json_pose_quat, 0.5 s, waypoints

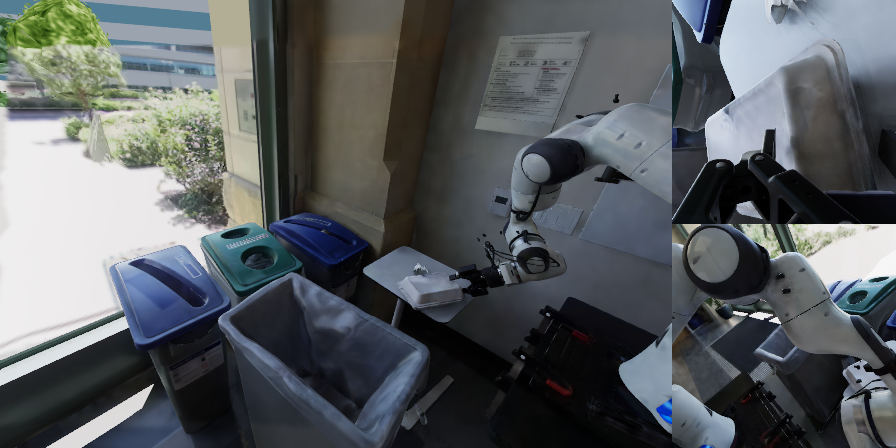R 495 -242 52, 73 38 -56, -39 -45 -81, 76. Camera 198 686 698, 65 -61 -44, -66 -75 6
{"arm": {"position": [0.495, -0.242, 0.052], "rotation": [0.371, -0.801, 0.374, -0.284], "gripper": 0.076}}

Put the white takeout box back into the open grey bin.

{"arm": {"position": [0.495, -0.242, 0.053], "rotation": [0.370, -0.801, 0.374, -0.284]}}
